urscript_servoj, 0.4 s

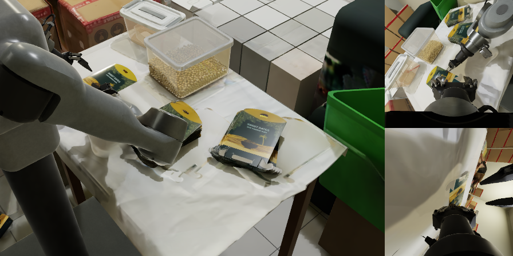R joints -19 78 -74 80 -58 -24 -15, 397 273 8, 49 71 -51, -7 61 79, 0. L joints 100 -58 -47 -128 28 26 53, 307 277 97, 52 -25 -82, -79 -51 -34, 89. Camera -142 -837 1033, 45 54 -71, 77 -64 0
servoj([-0.3284, 1.3603, -1.2870, 1.3919, -1.0170, -0.4273, -0.2588]) # right
rq_move(255) # right
servoj([1.7474, -1.0051, -0.8135, -2.2328, 0.4809, 0.4513, 0.9230]) # left
rq_move(0) # left

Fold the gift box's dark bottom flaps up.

servoj([-0.3309, 1.3580, -1.2972, 1.3797, -1.0105, -0.4097, -0.2710]) # right
servoj([1.6187, -0.9193, -0.6107, -2.1745, 0.8366, 0.3955, 1.0619]) # left
